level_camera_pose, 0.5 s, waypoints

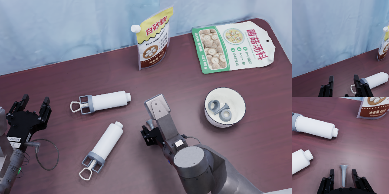R 19 809 294, -33 70 63, 89 0 46, 38. L -263 653 299, 13 26 96, 99 0 -13, 44. Camera 846, 0 90 43, 100 0 0
R505702323467570563589500546038 L434663325513526596599500487044

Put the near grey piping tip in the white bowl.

R504707325468570564590500545000 L434663325513526596599500487045
